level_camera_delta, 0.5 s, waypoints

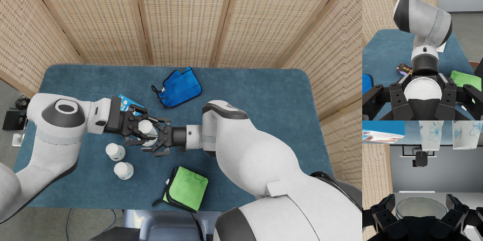R -123 700 205, -100 1 0, 0 0 -100, 85. L -81 622 209, 87 50 -1, -1 0 -100, 46. Camera 873, 2 93 36, 100 -2 0

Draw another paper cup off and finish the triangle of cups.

R500500500500500500499 L501498495500499500499
